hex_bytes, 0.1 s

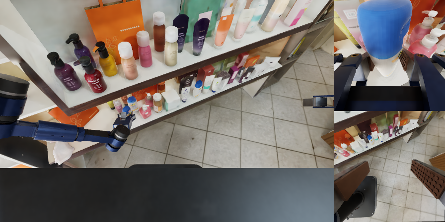R 442 372 263, 3 84 55, 100 -3 -1, 75. L -232 839 508, -2 56 83, 100 0 3, 39. Base. Camera 925, 1 85 53, 100 -1 0

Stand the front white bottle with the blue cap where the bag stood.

8008008008008008000007D37437B48368027D58E9800800800
